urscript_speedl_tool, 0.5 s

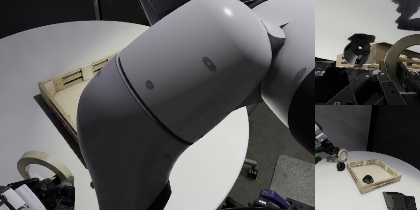R -184 580 400, 26 51 82, -96 4 28, 20. Camera 650, 0 68 73, 100 0 0

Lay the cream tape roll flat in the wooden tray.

speedl(in_tool([-0.210, -0.009, 0.012, 0.05, 0.48, -1.16]), a=5)
rq_move(254)
